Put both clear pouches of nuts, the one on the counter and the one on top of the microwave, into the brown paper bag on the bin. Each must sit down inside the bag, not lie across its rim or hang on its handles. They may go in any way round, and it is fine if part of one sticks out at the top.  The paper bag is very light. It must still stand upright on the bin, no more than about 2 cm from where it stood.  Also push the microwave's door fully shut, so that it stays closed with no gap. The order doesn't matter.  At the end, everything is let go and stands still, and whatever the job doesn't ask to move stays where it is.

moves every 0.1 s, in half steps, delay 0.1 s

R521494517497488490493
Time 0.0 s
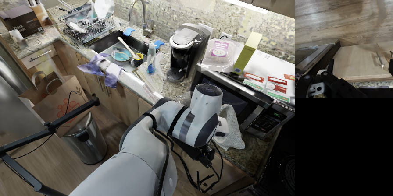C553 R548675312506598482440518578087e471574235

R540488534495478482493
R569480562492460468482
R591472585490448458488
R606468602487440453477
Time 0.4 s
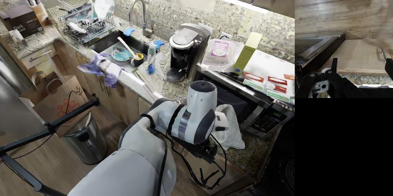C553 R554674316519596481434527570073e472575237

R612466610487436451487
R616466612487436451476
R616464612485434453485
R616464612485434453476
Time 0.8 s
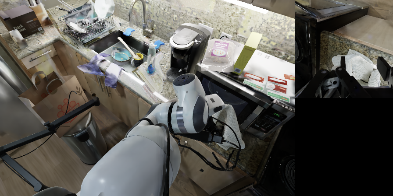C553 R573668331553584487426553541048e478576243

R616462614485434451483
R618462612485436451475
R620462612487436451481
R620464610487438451478
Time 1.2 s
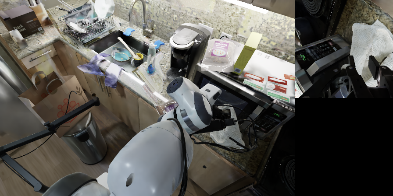C553 R587663345573568500433572515024e485578248

R620466610489440453488
R606470598492448458481
R591474589494454464490
R562482565497470478493
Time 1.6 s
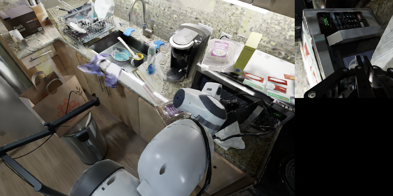C553 R602658358585549520452587491003e494581253

R536486544499482488500
R520488529502492496500
R511486521502494498500
R507488516
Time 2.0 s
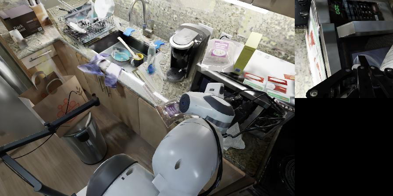C553 R608658363586544527459590485000e499583256

R507490516
R507494512
R506498508
R504500504
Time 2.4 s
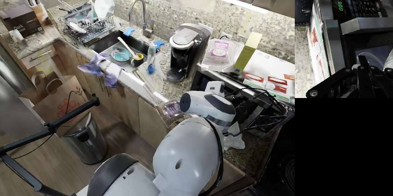C553 R608656364586543529460590486000e499584256

hold
hold
hold
hold
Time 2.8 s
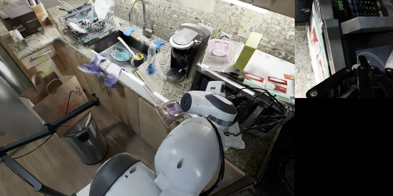C553 R609657365586543529460590486000e500584256

R518494507
R539492518
R543492526
R542500530
R534506530
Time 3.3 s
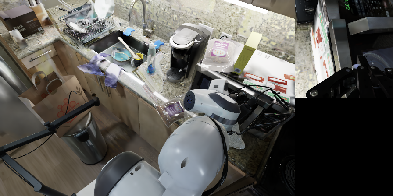C553 R613655367586542529461591485000e502585258

R526506529
R524506529
R522504529
R518504529
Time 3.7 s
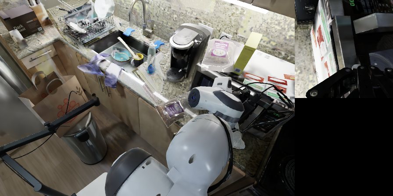C553 R617655370586542529461591485000e505588260

R518504529
R518504531
R520504531
R518504531
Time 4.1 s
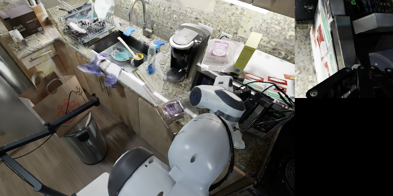C553 R618655371586542529461591484000e506589261

R518504531
R514504527
R509504524
R500500500500500500500
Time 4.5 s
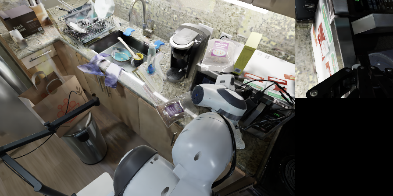C553 R620655373586542529461591485000e508591263

hold
hold
hold
R486498495500500500520
R471496488500500500520
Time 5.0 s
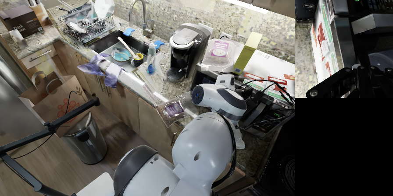C553 R620655373586542529461591485001e508591263

R457494482500500500538
R447484477502500498529
R451480479502502498520
R459484476502504500511
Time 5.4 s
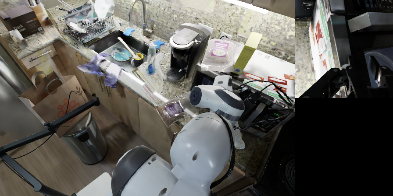C553 R618656373585542530461591483033e507590262

R469490478
R477494477
R479498479
R479498479
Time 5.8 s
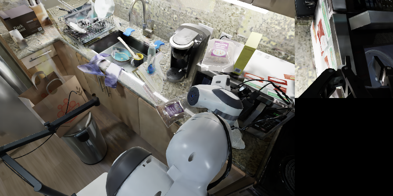C553 R616655372585542531462591483040e505588261

R481496481
R487496485
R493496490
R498500496
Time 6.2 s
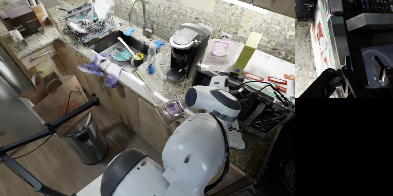C553 R613654370586542530461591484040e503587260

hold
R502504504
R504502504
R504502504
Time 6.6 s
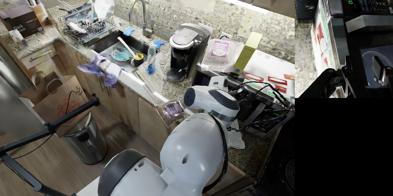C553 R613654369586542529461591485040e502586259

R504502504
R504502504
R504502504
R504502504
R504502504
R504502504
R504502504
R504502504
R504500504
R504498504
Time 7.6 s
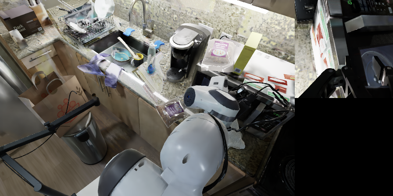C553 R613654369586542529461591485040e503586259

R502498504
R502498504
hold
hold
